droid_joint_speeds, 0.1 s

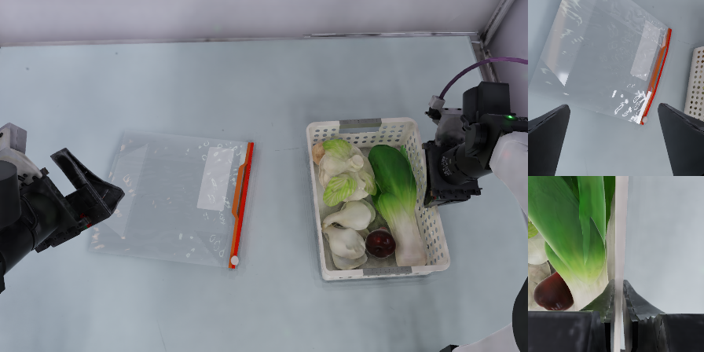R joints -8 96 66 -47 -8 -8, 310 -332 74, 25 10 -96, 2 -99 -10, 6. L joints -16 52 49 -36 -3 -38, 265 215 202, 76 -17 -62, 19 -86 47, 84. Camera -8 -25 809, 45 -2 -89, -4 -100 0

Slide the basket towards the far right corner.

[-0.31, 0.76, 0.96, -0.29, -0.06, -0.23, 1.00, 0.00, 0.00, 0.00, 0.00, 0.00, 0.00, 0.00]
